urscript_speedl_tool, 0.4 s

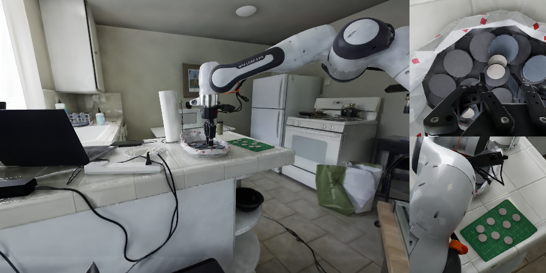R 18 198 777, 0 100 0, 21 0 -98, 41. Camera 237, 0 21 98, 100 2 0

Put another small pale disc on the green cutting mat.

speedl(in_tool([0.000, -0.001, 0.001, 0.00, 0.00, 0.00]), a=5)
rq_move(136)
